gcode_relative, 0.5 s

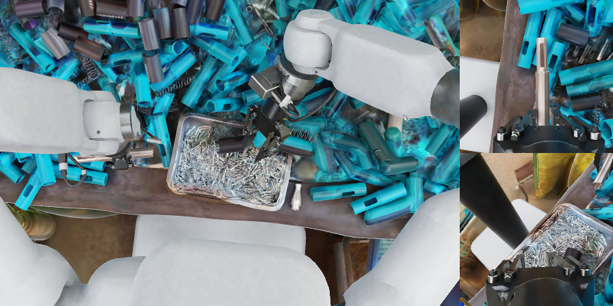R 294 -54 127, -55 27 -79, 68 69 -25, 30. L 283 188 97, 1 0 -100, 99 17 1, 21. Camera 115 -30 1260, 16 1 -99, 9 -100 0

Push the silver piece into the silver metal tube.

T1 G91 G1 X-15.6 Y-56.5 Z-24.1 A4.6 B-4.4 C16.8 S30.2
T2 G91 G1 X-1.4 Y4.4 Z-0.1 A0.0 B0.0 C0.0 S0.0
